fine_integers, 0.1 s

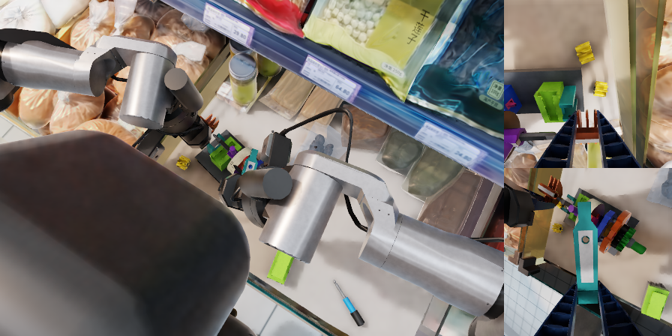R 256 3 182, 7 40 -91, 33 -87 -36, 24. L 350 182 95, 17 -3 -99, 23 97 1, 24. Camera 112 -112 886, 28 18 -94, 54 -84 0
25602,346,18223,-27022,-4380,-1949,2384,35014,18188,9459,3375,29518,-170,2410

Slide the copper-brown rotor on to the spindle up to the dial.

26621,-118,18165,-25712,-8218,-2378,0,34901,18038,9439,3303,29541,-267,0
